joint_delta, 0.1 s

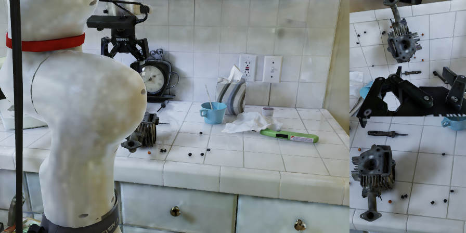R joints -20 -2 38 -125 -1 127 18, 517 172 225, 7 0 -100, -2 100 0, 88. Camera -369 -282 429, 89 30 -34, 32 -95 0

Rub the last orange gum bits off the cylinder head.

done
